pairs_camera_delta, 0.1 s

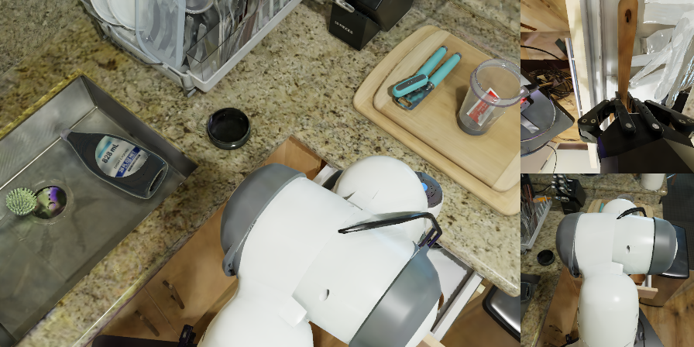R 247 185 1152, -1 47 88, 66 -66 35, 21. Camera 1199, 0 -45 -89

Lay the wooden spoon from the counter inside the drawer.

position x=+2 y=+1 z=+18 rotation rx=+1.2 ry=-0.1 rz=-0.8 grip=-20
